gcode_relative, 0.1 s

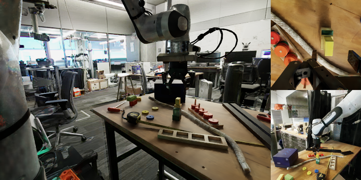R 585 44 124, 2 -1 -100, -33 94 -1, 56. Camera 46 -297 280, 64 74 -22, 75 -66 -3

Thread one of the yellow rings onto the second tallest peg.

G91 G1 X-6.1 Y22.4 Z-3.5 A0.0 B-0.1 C0.7 S62.5
